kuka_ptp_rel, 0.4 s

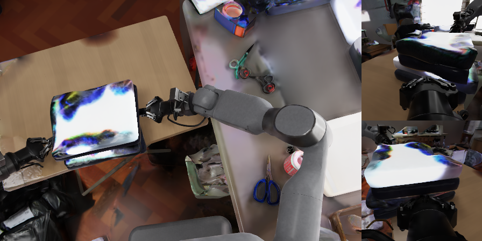R joints -151 -69 80 70 86 12 -27, 575 116 50, 15 85 -51, 99 -17 1, 0. L joints 35 -21 16 -65 -59 -15 60, 523 373 49, 51 -77 -38, -83 -55 -1, 0. Camera 114 6 1187, 34 -4 -94, -12 -99 0

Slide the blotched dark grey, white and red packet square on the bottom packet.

R: PTP_REL {A1 -0.05, A2 -0.02, A3 -0.03, A4 -0.45, A5 -0.12, A6 0.15, A7 -0.43}
L: PTP_REL {A1 -0.08, A2 -0.04, A3 -0.05, A4 0.21, A5 0.03, A6 0.02, A7 0.11}
